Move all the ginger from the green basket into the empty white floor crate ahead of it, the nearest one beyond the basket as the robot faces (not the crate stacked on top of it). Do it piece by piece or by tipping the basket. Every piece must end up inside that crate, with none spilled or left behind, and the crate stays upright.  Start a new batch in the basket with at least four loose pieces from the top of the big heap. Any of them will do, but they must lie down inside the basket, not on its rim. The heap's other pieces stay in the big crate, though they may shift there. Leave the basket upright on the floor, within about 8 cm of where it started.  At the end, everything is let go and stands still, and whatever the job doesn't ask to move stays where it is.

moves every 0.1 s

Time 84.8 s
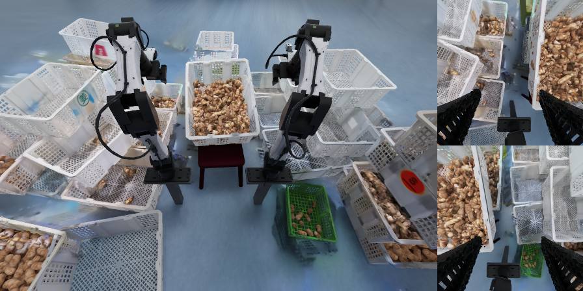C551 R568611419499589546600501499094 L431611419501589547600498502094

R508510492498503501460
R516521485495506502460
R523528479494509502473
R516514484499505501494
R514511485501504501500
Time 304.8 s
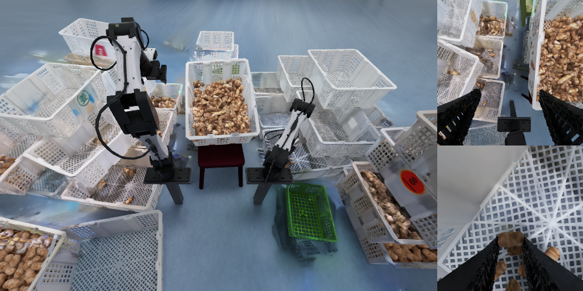C551 R617753436532590530569500428036 L431611419501589546600498502094

R505499508503500496500
R505499508503500496500
R504499507503500497500
R502499505502500498500
R502498504
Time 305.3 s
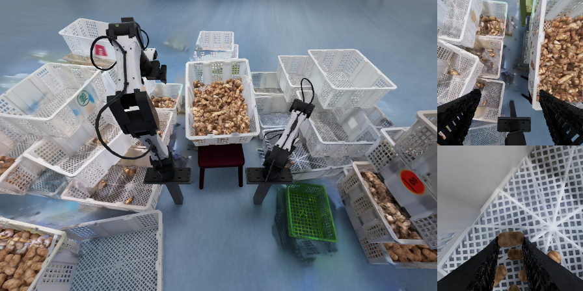C551 R618753437534588532569499428036 L431611419501589546600498502094

R501499502
hold
hold
hold
hold
R498491499500500500514
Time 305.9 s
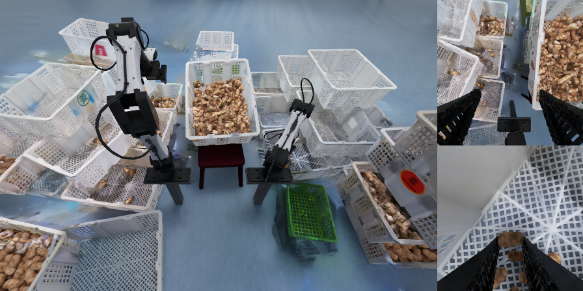C551 R618753438535588533569499428036 L431611419501589546600498502094

R496481498500500500512
R487460496498500501507
R481438497497500502500
R475422503497501502500
R470421502496501502500
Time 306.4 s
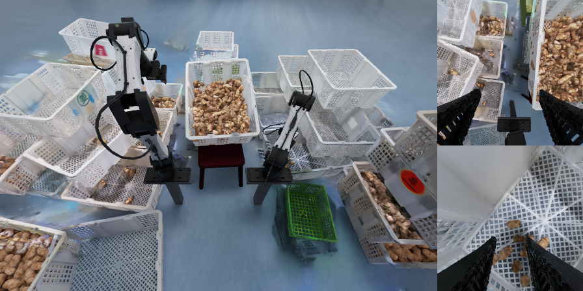C551 R612736439534588533571498430049 L431611419501589546600498502094

R461432489491502505500
R454444475486503507500
R453448467484504508500
R454447465484505508500
R457444464485506508500
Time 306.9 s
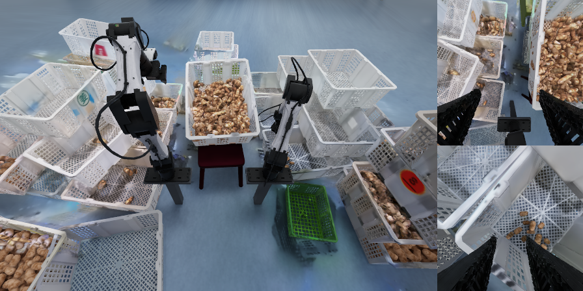C551 R598714440531591529573497431049 L431611419501589546600498502094

R460441463486507509500
R463439462487507509500
R467436464489508510500
R470432469493508511500
R470430471495508512500
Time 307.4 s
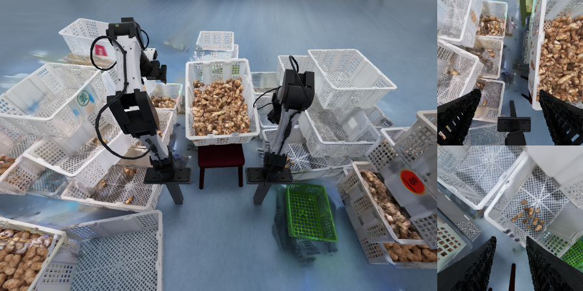C551 R584687436525594523569499428049 L431611419501589546600498502094

R468430470496508514500
R465431468496508516500
R463433464496508517500
R461434461497507518500
R457436459496507518500
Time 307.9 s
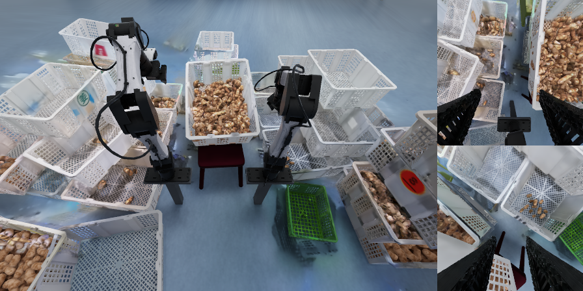C551 R575660433514595527563512424049 L431611419501589546600498502094

R453438458495506518500
R443446461492505518500
R437454463489505517500
R438470468488505515500
R444483472487505511500
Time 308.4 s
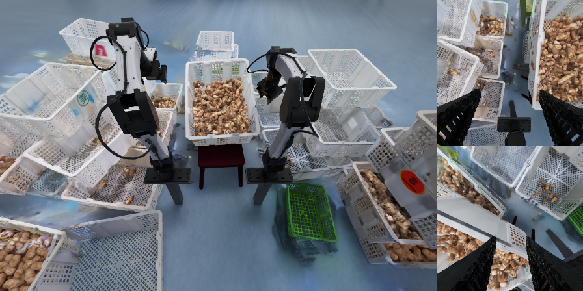C551 R553640429500596528561522424049 L431611419501589546600498502094

R451494477485506509500
R468499480486506506500
R469499483489506505500
R467498484491506505500
R459498487492504504500
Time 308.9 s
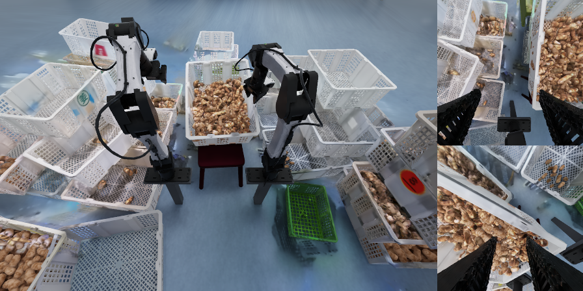C551 R537639430495598521559519421049 L431611419501589546600498502094

R470498487492504503500
R472499487493505503500
R471499487493506503500
R462499488494505503500
R472500487494505502500
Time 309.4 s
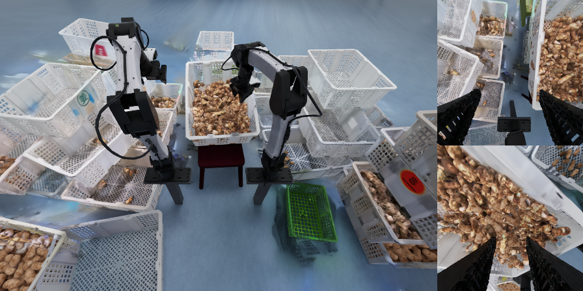C551 R521640431492598519558520421049 L431611419501589546600498502094

R474502487494506502500
R473502488495506502500
R466501489495506502500
R473501489496505502500
R480504490495505501500
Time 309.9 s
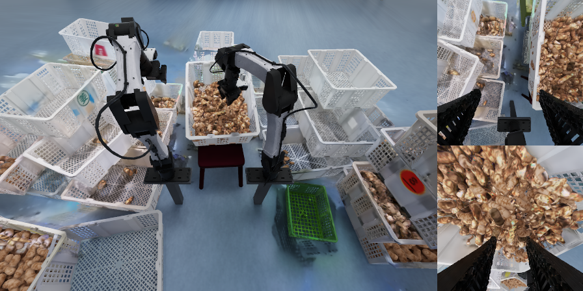C551 R508643429491598516557519420049 L431611419501589546600498502094

R486506491495506500500
R485506492495505500500
R487506492496504500500
R491503493497504500500
R496502494497503499500
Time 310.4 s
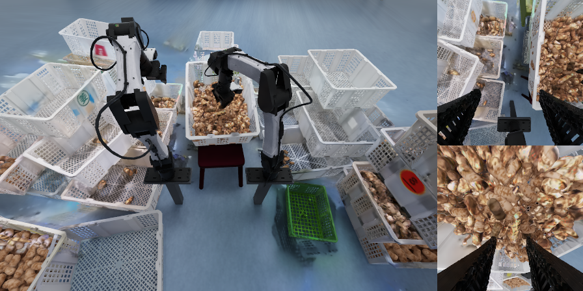C551 R501647428491599513554516417049 L431611419501589546600498502094

R499503494496503499500
R502505495496502498500
R503506494495502498500
R502506494495502498500
R502505493496502498500
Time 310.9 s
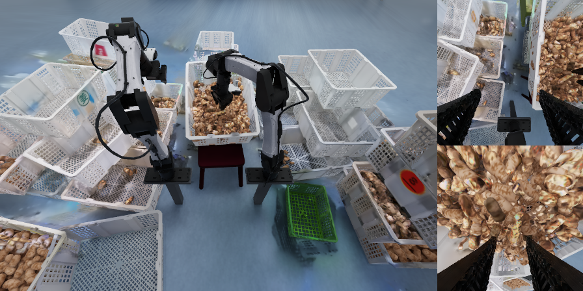C551 R500650428493599510554512416049 L431611419501589546600498502094

R503502493496502498500
R503499493497502499500
R504498493497502499500
R504497493497502499500
R504497493497501499500
R504497493497501499500
R504498494
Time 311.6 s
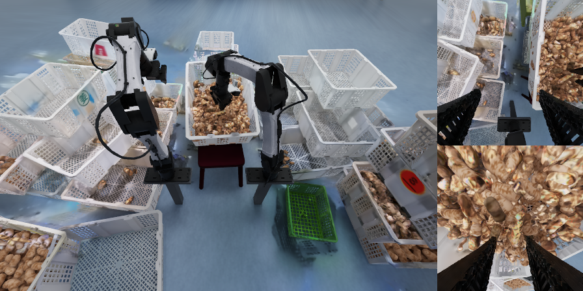C551 R499650428493599510553513416049 L431611419501589546600498502094

R504499493497501499500
R504499493497501499500
R504499494
R503499495
R502499496
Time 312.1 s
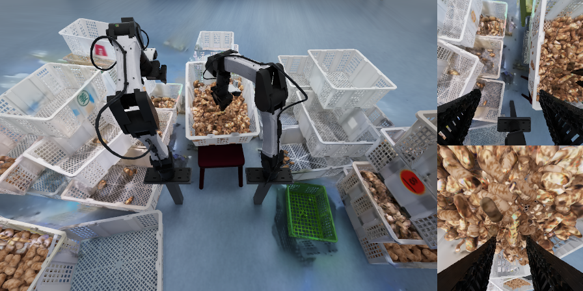C551 R500650427494599508552510415049 L431611419501589546600498502094

R501499498
hold
hold
hold
R498507496498504499494
R496514493496507498494
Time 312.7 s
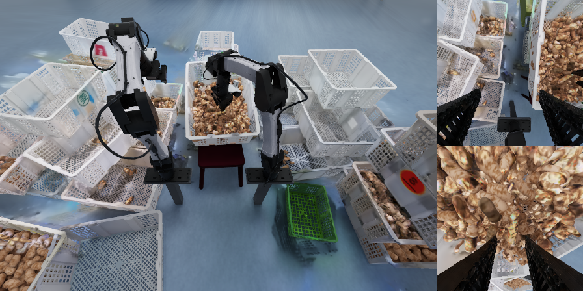C551 R501650427495600508552509415046 L431611419501589546600498502094

R496515493496506497500
R498521492494504496500
R500525493493502495500
R502527493492501494500
R503526493493500494500
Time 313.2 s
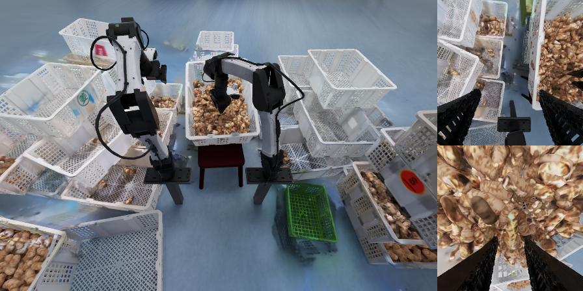C551 R499654426497600505547505412043 L431611419501589546600498502094

R504524492493500495500
R504522492494500495500
R504521492494500495500
R503518496495499496500
R502516498496498497500
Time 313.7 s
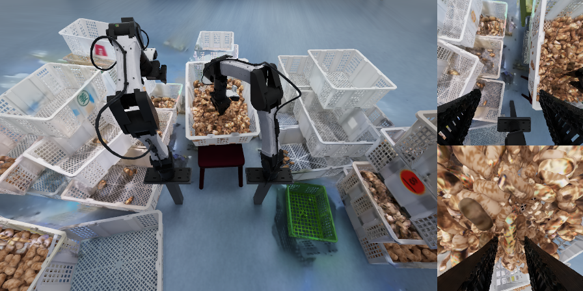C551 R500657425499600502547502412043 L431611419501589546600498502094

R502514498496498497500
R502512498497498497500
R502511498497498498500
R502510498497498498500
R502510498497498498500
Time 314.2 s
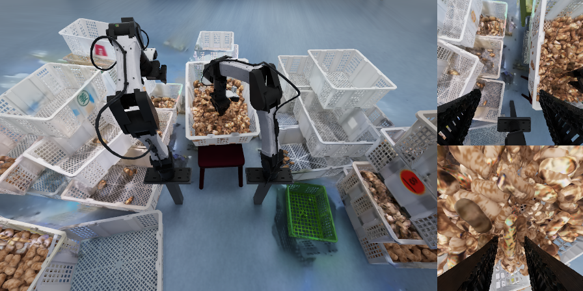C551 R500658425500600501547501412043 L431611419501589546600498502094

R502509498497498498500
R502508498498499498500
R502506498
R502503498
R502503498
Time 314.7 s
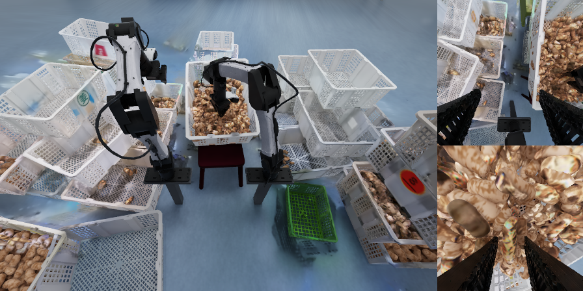C551 R500660425501600499548499412043 L431611419501589546600498502094

R502502499
R501502499
hold
hold
hold
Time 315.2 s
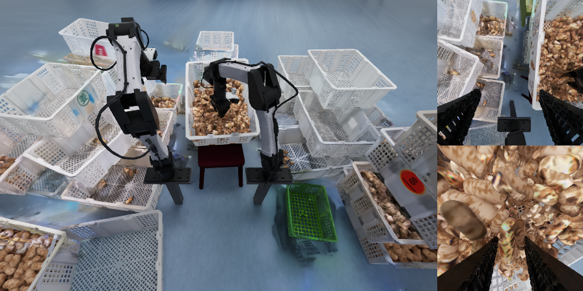C551 R500660425502600498548498412043 L431611419501589546600498502094

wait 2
R500499501500500500495
R499499501500500500495
R499499501500500500492
R499499501500500500492
R500499501500500500492
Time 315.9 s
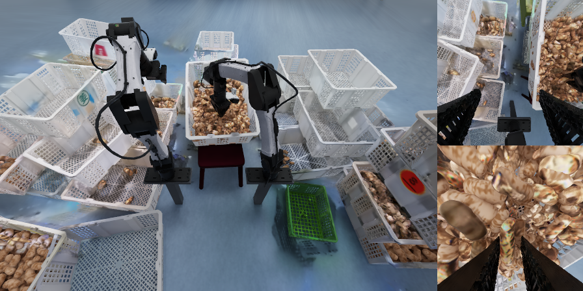C551 R500660425502600498548497412031 L431611419501589546600498502094

R499499501500500501492
R499499501500500501492
R499499501500500500492
R499499500501499500492
R499499501501500500492
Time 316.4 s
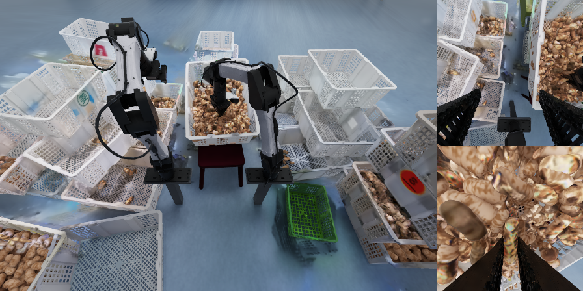C551 R500660425502600498548497412021 L431611419501589546600498502094

R500499501501500500495
R500499501500500500495
R500499501500500501506
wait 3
R498479502506499504500
R497460503511499508500
R499443503515499511500
